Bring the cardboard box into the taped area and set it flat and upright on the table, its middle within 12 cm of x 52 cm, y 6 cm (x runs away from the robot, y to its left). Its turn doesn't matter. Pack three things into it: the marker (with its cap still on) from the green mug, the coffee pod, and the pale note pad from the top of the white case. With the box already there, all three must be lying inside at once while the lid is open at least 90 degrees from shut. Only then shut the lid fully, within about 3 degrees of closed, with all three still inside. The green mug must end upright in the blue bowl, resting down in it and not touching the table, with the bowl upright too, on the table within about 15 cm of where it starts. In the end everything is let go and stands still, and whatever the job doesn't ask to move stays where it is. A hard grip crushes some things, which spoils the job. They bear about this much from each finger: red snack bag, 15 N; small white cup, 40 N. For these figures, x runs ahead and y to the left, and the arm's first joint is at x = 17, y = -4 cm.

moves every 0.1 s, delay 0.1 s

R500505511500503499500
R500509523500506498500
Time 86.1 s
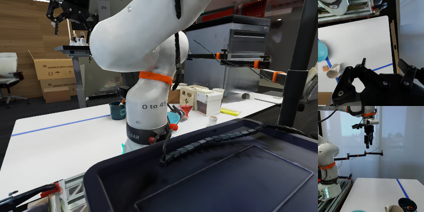C517 R430492404480597486410476464089e524429325

R501518546500512496500
R501524567501517494500
R502530582500520492500
R500533590499522491500
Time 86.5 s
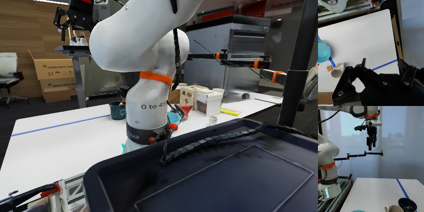C517 R431497414481597489406478473089e519426329

R499535593499522491500
R499536594500522491500
R499538594500522492500
R500538593501523492500
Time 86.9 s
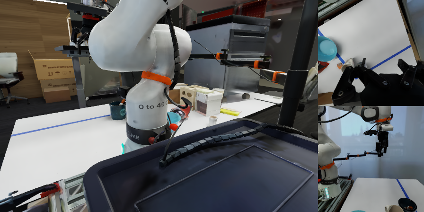C517 R432508439486599492401486495089e505418345

R500540592502522493500
R500543591502522493500
R500548587502521493500
R500552585502521493500
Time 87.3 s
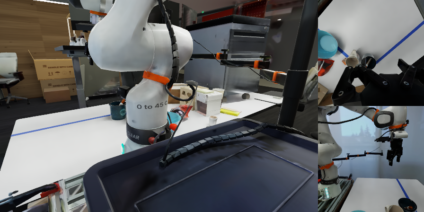C517 R433522466492600496402493519089e491416369

R499558580502519493500
R499563576502518493500
R499563562502514495500
R499562550502511496500
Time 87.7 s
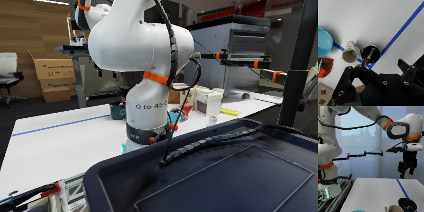C517 R433537484497600498406498534089e483421387

R499550534502507497500
R500538523502504498500
R499519515502503499500
R500506511503502500500
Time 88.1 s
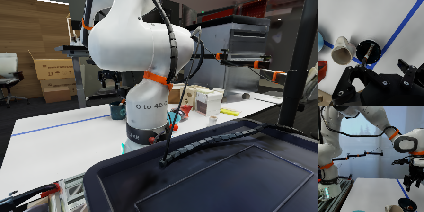C517 R433554492500600497408501540089e478427401

R501498509503501500500
R501495508503501500500
R502496507
R502496506
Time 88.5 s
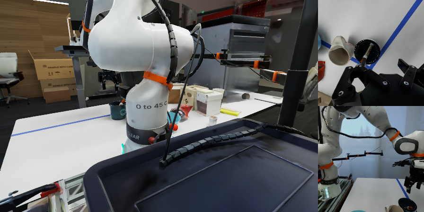C517 R433555493500600498409501541089e477429402

R502497504
R502498502
R502499501
R501499500
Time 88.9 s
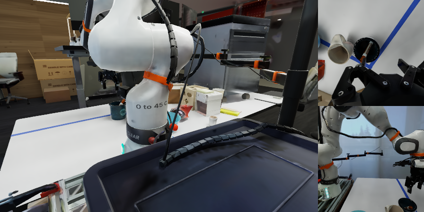C517 R433555495500600500409500541089e477428402

hold
hold
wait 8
R502501499500506500460
R502503499500511500460
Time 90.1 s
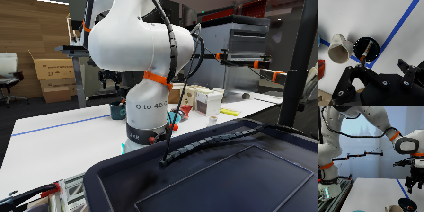C517 R433555495500600500410500543087e477428402

R503514500500515500460
R504525501500517500460
R503540501500513500465
R501551502499509500474
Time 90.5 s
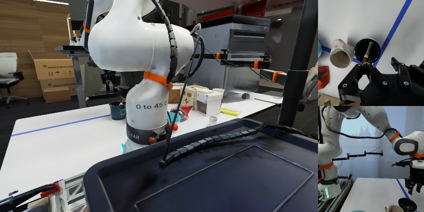C517 R434557495500600500416500554053e477429403

R498553503499505499484
R497549503499503500493
R496540504
R496532505
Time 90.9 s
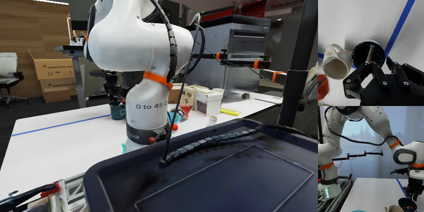C517 R435571494500600499419501559032e475434409

R496521506
R495513506
R495508506
R495505506
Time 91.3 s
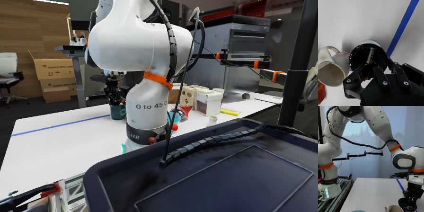C517 R435575494500600499419501559032e474436411

R495506506500501500468
R495507506500501500468
R495507505500501500471
R498507502500501500480
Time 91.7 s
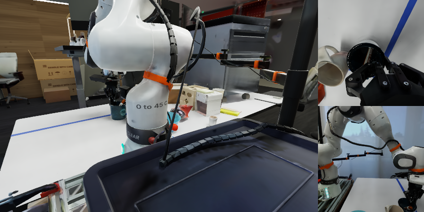C517 R434575495500600500419500559012e473436411

R500507500499501500488
R500507500499501500488
R500492500499501500488
R500478500
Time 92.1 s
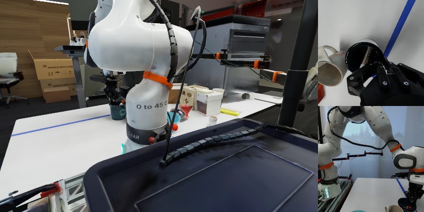C517 R434575495500600500420500560012e473436411

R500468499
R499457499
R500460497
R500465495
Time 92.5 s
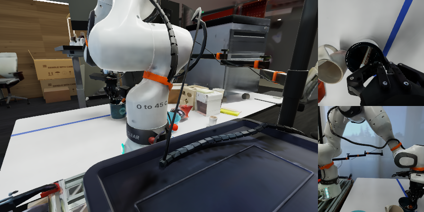C517 R434572497500600501420500560012e473436410

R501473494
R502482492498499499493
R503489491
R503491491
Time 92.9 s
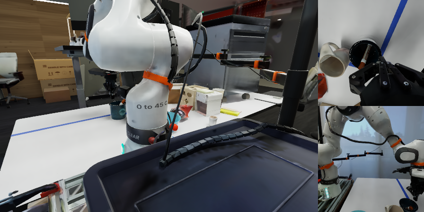C517 R433566497500600501420499560000e474433408

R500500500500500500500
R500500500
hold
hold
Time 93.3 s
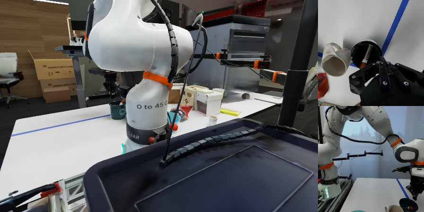C517 R434566496500600500420500560000e474433407

R500502500
R500502501500503500532
R501502503500506500532
R501502504500508500529
R501502506499509500520
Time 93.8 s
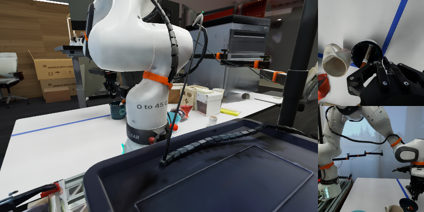C517 R434566497500600500422500562017e474433407

R500511505499507500511
R499521505499504500500
R498528504
R497533506
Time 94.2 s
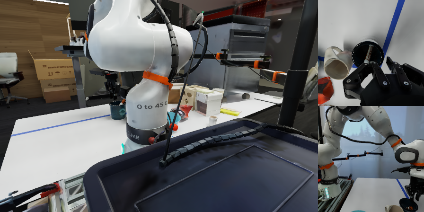C517 R435567496500600499426501567033e474434408

R496532508
R495529510
R495521510
R495513510
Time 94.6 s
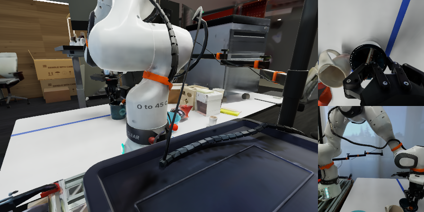C517 R435576495501600498426502567033e472437411

R495507510
R495504510
R495505510502501501468
R496506509502501501468
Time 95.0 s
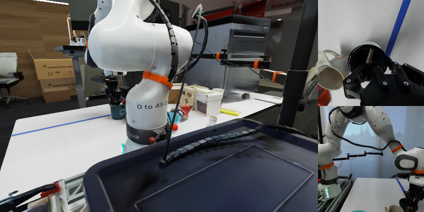C517 R435576496501600498426502567031e472438412

R496506507502500501471
R498505505501500500480
R499505502500500500488
R499506501500500500488
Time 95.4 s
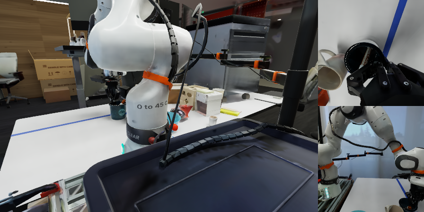C517 R434577498500600500426500568012e471438413

R499506501500500500488
R499505501
R499491501
R499476501
R499466501
R500456500
R501458498
R503463495
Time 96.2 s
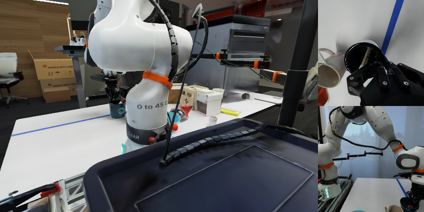C517 R433574499499600501426499568012e471438412

R504470493
R505476492
R505478492
R505478492
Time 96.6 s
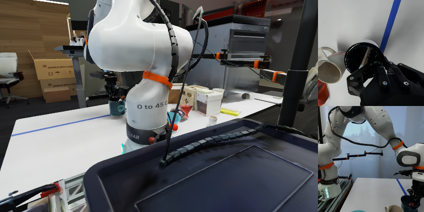C517 R433571499499600500426499568012e472436410

R504479494
R503483495
R502490496
R502497496
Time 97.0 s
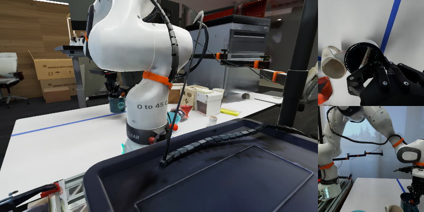C517 R434566499500600500427500568012e473434409

R501502498
R501504500
R500504502
R499502503
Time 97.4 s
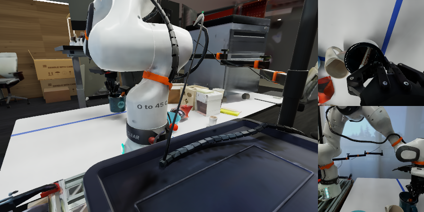C517 R434565497500600499427501568012e474433407

R499502504
R499502504
R499502504
R499502504
R499502504
R496489504
R494476504501501500490
R493457503501504500490
R494440499500506499490
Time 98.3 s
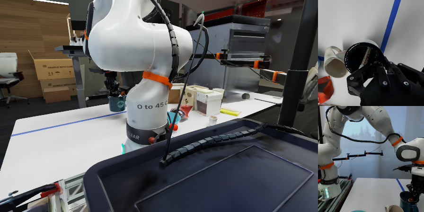C517 R433563498499600500427499568012e474432406

R512429487499510499490
R529424478499514499490
R553434466498518499490
R570447456498520499490
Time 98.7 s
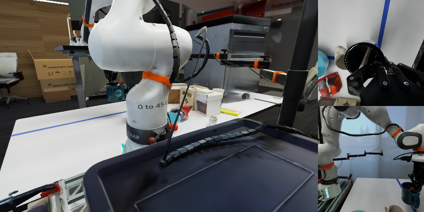C517 R435545499499600502435498576012e478427399

R582466447498522499490
R587480442498522500490
R588491440498522500490
R587497440499522501490
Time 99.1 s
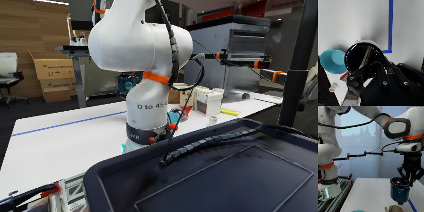C517 R461535487501600500457500590012e490418382

R585503443500522501490
R582506446501522501490
R578516450502521501490
R574523453503520501490
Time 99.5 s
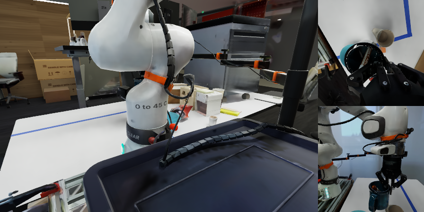C517 R488538472501600498479502598012e498416370

R559534461503517501490
R546542469503513500490
R526539481502508500490
R513535491501504500490
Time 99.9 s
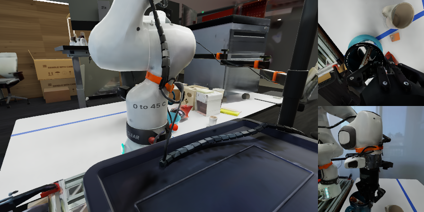C517 R503548463500600499493501600012e502415365

R506522499
R504512503
R503504504
R502500504
